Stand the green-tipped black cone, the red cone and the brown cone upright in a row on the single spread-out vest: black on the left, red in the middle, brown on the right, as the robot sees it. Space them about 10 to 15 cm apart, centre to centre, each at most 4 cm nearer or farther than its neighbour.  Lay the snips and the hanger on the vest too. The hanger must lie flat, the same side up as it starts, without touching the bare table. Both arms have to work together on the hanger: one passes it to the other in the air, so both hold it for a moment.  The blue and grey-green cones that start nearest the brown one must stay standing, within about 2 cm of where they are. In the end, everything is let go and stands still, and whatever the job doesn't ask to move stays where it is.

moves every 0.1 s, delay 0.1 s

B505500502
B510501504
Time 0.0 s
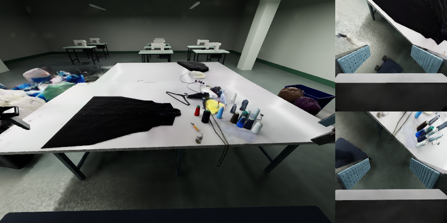C536 R621570316499595531575480563085 L376570313502596530576480562086 E500536

B515502506
B518502506
B519503507
B519503507
B519504507
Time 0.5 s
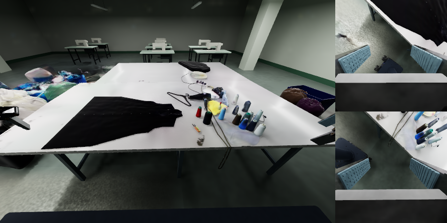C536 R619567317499595530575480563085 L373567314502596530576480562086 E500536

B519504507
B519504508
B519503508
B519503508
B519503507
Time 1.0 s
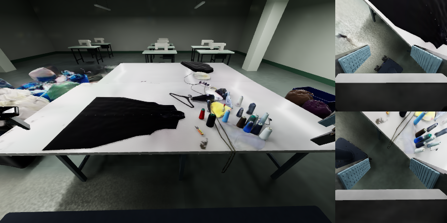C536 R623572313499595530575480563085 L377572310502596530576480562086 E500536

B519503507
B519503507
B519503507
B519503507
B519503507
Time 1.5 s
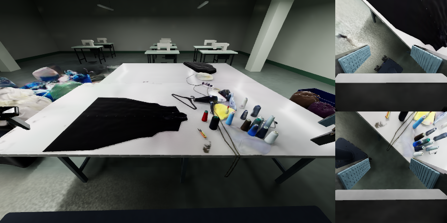C536 R623573317499595530575480563085 L377573312501596530575480562086 E500536

B519504507
B519504508
B519504508
B519503508
B519503507
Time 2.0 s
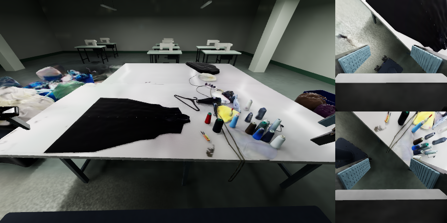C537 R622572316499595530575480563085 L376572310501596530575480563086 E500536

B519503507
B519503507
B519503507
B519503508
B520503507
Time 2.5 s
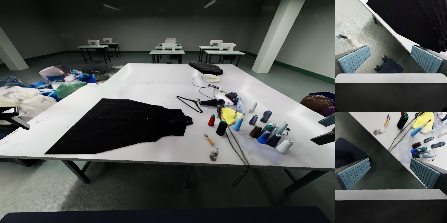C537 R620566315499595530575480563085 L374566311501596530576480562086 E500536

B520503507
B520504507
B519504508
B519504508
B519503507
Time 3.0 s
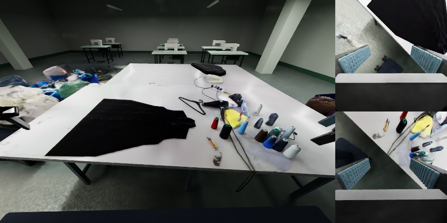C537 R622572319499595530575480563085 L376572315501596530576480562086 E500536

B519503507
B519503507
B519503507
B519503507
B519503508
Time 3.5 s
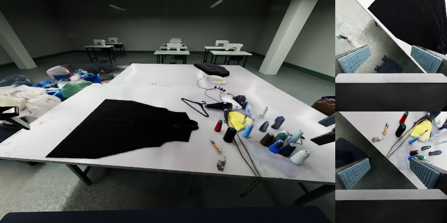C537 R622571315499595530575480563085 L376572310501596530575480562086 E500536

B519503508
B519503508
B519503507
B519503507
B519503507
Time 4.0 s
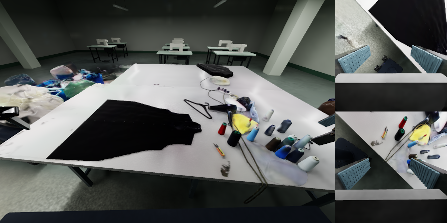C536 R622571313499595530575480564085 L376572307501596530575480563086 E500536

B519503507
B520504507
B520504507
B520504508
B519503508
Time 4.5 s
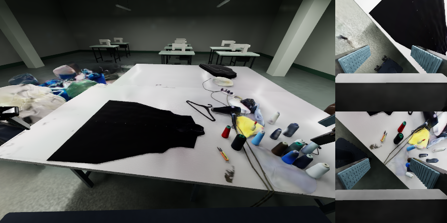C536 R621571315499595530576480563085 L375571313502596530576480562086 E500536

B519503507
B519503507
B519503507
B519503507
B519503508
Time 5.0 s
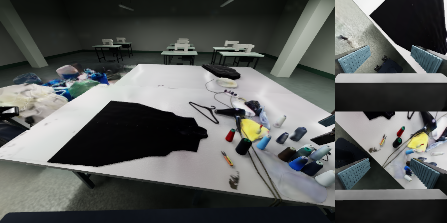C536 R620572312499595530576480562085 L374572309502596530576480562086 E500536

B519503508
B519503507
B519503507
B519503507
B519503507
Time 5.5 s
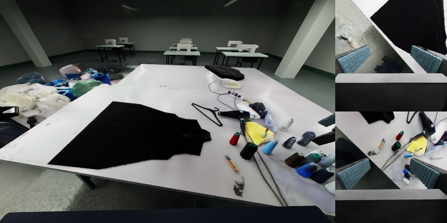C538 R622573314499595530575480563085 L377573308501596530575480563086 E500536

B519503508
B519503508
B520503507
B520503507
B520503507
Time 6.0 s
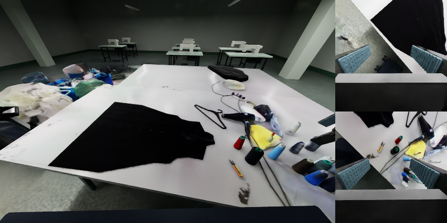C535 R618571311499595530576480562085 L372571309502596530576480561086 E500536

B519503507
B519503508
B519503508
B519503507
B519503507
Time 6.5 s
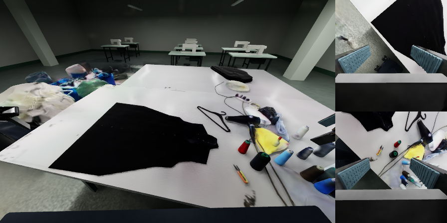C536 R621573319499595530575480563085 L375573315502596530576480562086 E500536

B519503507
B519503507
B519503507
B520503508
B520503508
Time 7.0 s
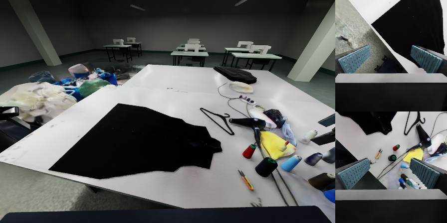C536 R621572311499595530576480563085 L375572308502596530576480562086 E500536

B520503507
B519504507
B519504507
B519503507
B519503508
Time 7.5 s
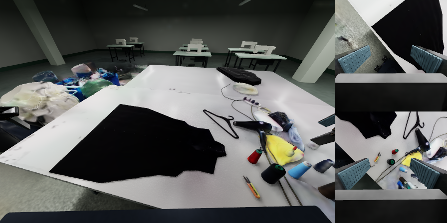C536 R620572314499595530576480562085 L374572311502596530576480562086 E500536

B519503508
B514502505
B509502503
B505501502
hold
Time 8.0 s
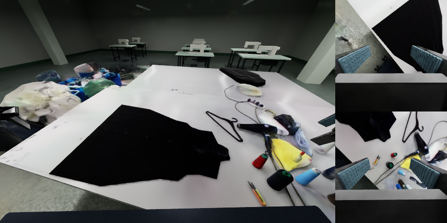C536 R622573315499595530575480563085 L376573312502596530576480562086 E500536

hold
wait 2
R503507500500499501500
R506514499499497501500
R512529498498494503500
R517541498498492504500
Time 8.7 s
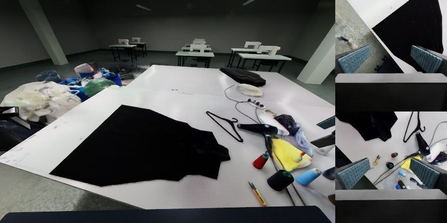C536 R623575315498595530574482565085 L376573312502596530576480562086 E500536

R521549497498491505500
R523555497498490506500
R523555496497491506500
R523555496497491506500
R524556495497490506500
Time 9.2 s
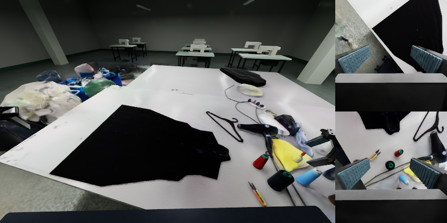C536 R635604314483595524559490580085 L376573312502596530576480562086 E500536

R524557495496491506500
R521551495496492505500
R520548495497492505500
R514534496498494503500
R509522497498497502500
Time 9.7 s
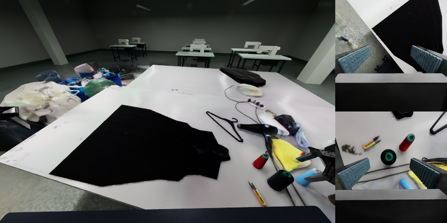C536 R646630313470594516545499589085 L376573312502596530576480562086 E500536

R503510499
R500502499
hold
hold
R497508501
R494515501
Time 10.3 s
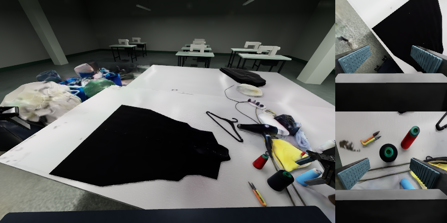C536 R648634312469594514543501590085 L376573312502596530576480562086 E500536

R489527501
R486538503
R488535502
R490529501
R494518502
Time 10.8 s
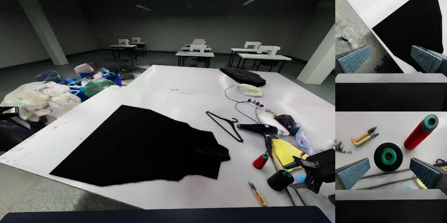C536 R642649314469594515543500590085 L376573312502596530576480562086 E500536

R497510500
R499505500500500500465
R499501500500500500465
R500500500500500500473
R500500500500500500493
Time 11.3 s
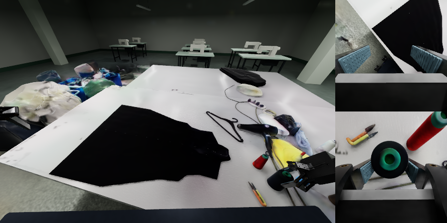C536 R641653314469594514543501590059 L376573312502596530576480562086 E500536

R500500500500500500492
R500500500500500500492
R500490500
R500480500
R500476501
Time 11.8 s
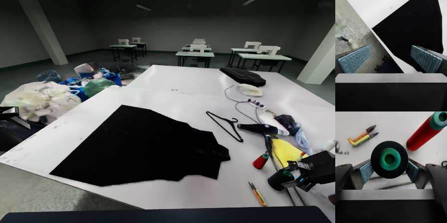C536 R641651314469594514542501591059 L376573312502596530576480562086 E500536

R500476501
R500486501
R500496501
hold
hold
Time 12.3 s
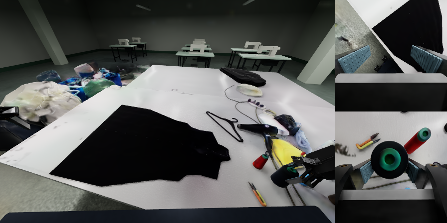C536 R640644315468594514542501591059 L376573312502596530576480562086 E500536

R492499503500500500504
R484499506
R467499511
R453498517
R443498520
R439498521
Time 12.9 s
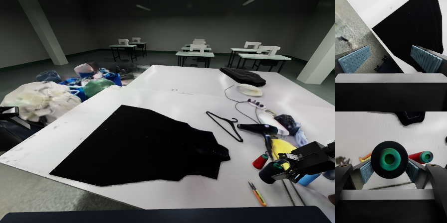C536 R624643320469594514544501590059 L376573312502596530576480562086 E500536

R437497522
R438497522
R437498522
R436498522
R435498522
